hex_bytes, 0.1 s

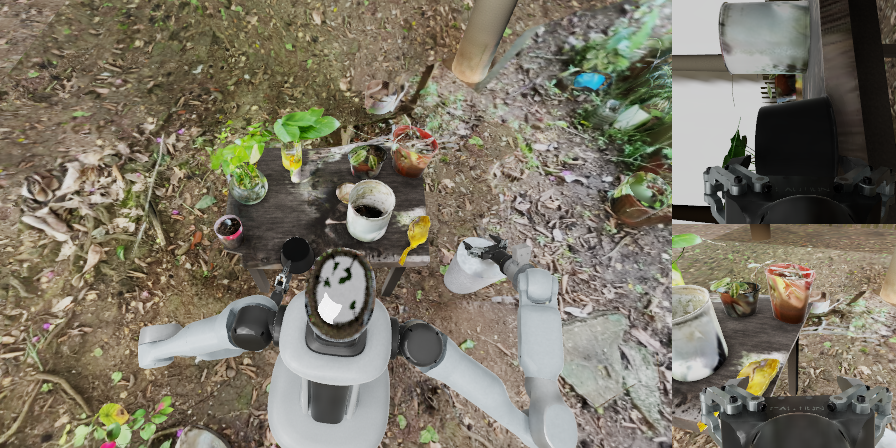R 518 1121 531, -22 59 78, 97 2 26, 101. L -146 1332 503, 34 0 94, -1 100 1, 100. Camera 1377, 2 89 46, 100 -2 0

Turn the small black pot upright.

8008008008008008000007FD802827800800800002
